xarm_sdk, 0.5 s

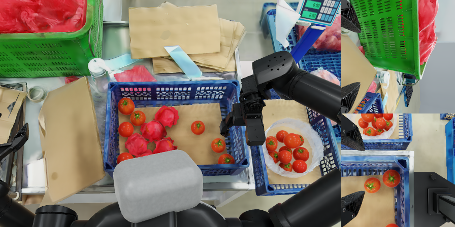R 329 -270 422, -17 -3 -98, 0 100 -3, 78. L 377 455 509, 90 -34 -26, -35 -94 1, 92. Camera 12 -26 1397, 38 -1 -92, -2 -100 1
right.set_servo_cartesian([329.3, -270.0, 422.4, -178.0, -9.9, 179.5])
right.set_gripper_position(720)
left.set_servo_cartesian([376.5, 454.7, 509.3, 177.7, -75.2, -18.5])
left.set_gripper_position(850)

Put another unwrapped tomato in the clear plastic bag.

right.set_servo_cartesian([313.9, -190.8, 413.1, -178.3, -11.2, 176.7])
right.set_gripper_position(722)
